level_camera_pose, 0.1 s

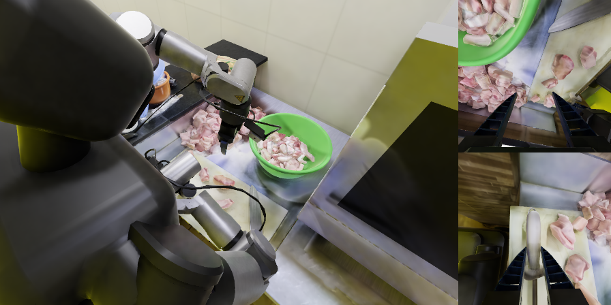R -211 699 412, -29 85 44, 62 -18 77, 29. L -3 585 516, -12 99 8, -32 4 -95, 75. Camera 762, 1 78 63, 100 -1 0
R447675353471585544562482577029 L499646379488599508468504405075

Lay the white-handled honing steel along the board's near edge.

R447680354472585545561479577000
